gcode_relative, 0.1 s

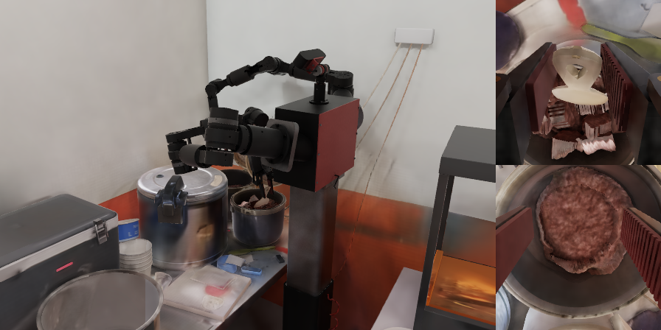R 620 -292 299, -3 -14 -99, -40 -90 14, 61. L 179 -59 293, -8 -21 -97, 41 88 -23, 31. Camera -763 1386 1045, 55 -76 -34, -81 -59 0

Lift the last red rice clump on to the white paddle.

T1 G91 G1 X0.0 Y0.0 Z0.0 A0.0 B0.0 C0.0 S62.2
T2 G91 G1 X1.2 Y-1.2 Z6.6 A-0.2 B-0.5 C0.4 S0.0
